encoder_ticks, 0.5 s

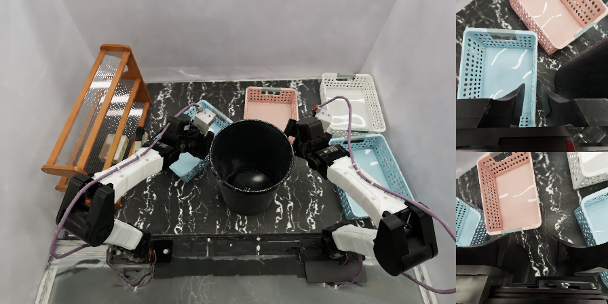R joints 21 68 46 -20 18 37, 317 -211 140, 76 -3 -65, -26 -93 -26, 90. L joints -28 83 50 -6 13 7, 333 94 125, 58 -54 -60, -66 -75 4, 34. Camera -180 4 940, 51 2 -86, -1 -100 -2
2290,2827,2568,1817,2249,2470,90,1728,2991,2621,1979,2198,2125,34

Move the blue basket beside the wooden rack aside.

2290,2827,2568,1817,2249,2470,90,1718,3007,2623,2004,2200,2149,34
